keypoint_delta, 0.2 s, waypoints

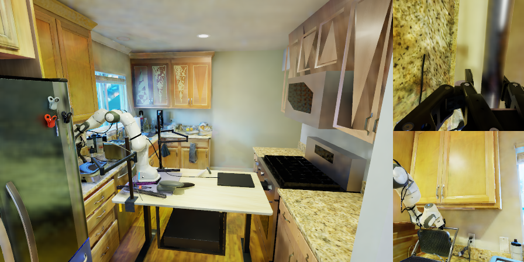R -1314 508 1626, -79 61 0, -61 -79 2, 26. Camera 772, 0 20 98, 100 0 0

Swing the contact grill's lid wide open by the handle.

R503497500502504502494493501
